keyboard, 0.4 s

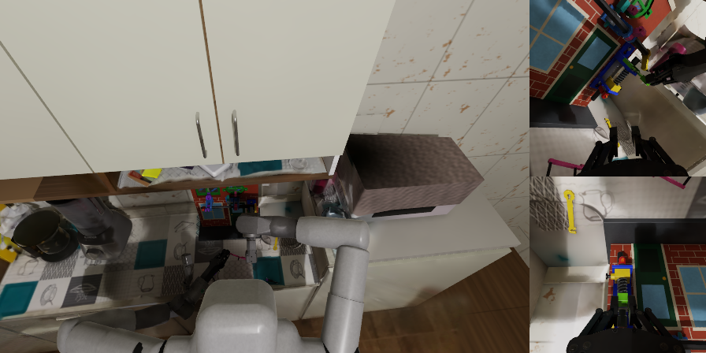R -31 1015 571, -1 87 49, -100 2 -6, 12. L -140 1079 477, 55 -4 83, 57 -70 -42, 18. Camera 1231, 2 77 63, 100 -2 0

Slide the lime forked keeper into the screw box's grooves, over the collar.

R> r1 w12 x12 L> x1
